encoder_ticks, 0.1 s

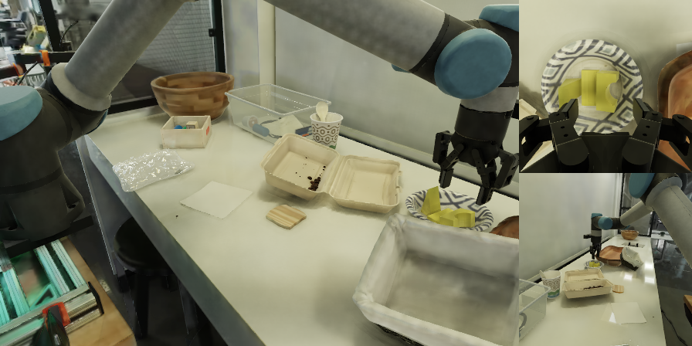R joints -232 -42 67 -115 -90 -38, 583 -520 90, 0 0 -100, -24 -97 0, 62. Camera -61 -685 417, 59 67 -45, 74 -68 -3
-586,1573,2811,739,1023,1621,62

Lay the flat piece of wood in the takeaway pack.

-589,1571,2814,733,1029,1619,77
